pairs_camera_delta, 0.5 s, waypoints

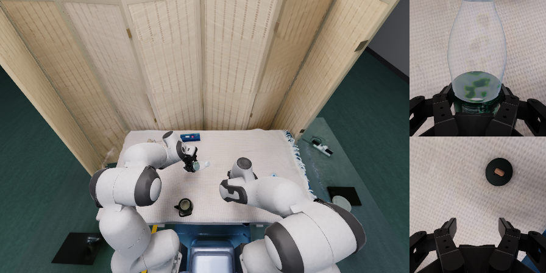R 178 305 1037, -1 55 83, 43 75 -50, 62. L -67 203 1123, 42 65 63, -28 75 -59, 59. Camera 1138, -3 -62 -79

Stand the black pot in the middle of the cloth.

R: position x=-168 y=+33 z=-30 rotation rx=+3.2 ry=+4.7 rz=+7.9 grip=+1 | L: position x=-59 y=+6 z=-28 rotation rx=-3.3 ry=+11.4 rz=-35.4 grip=-39
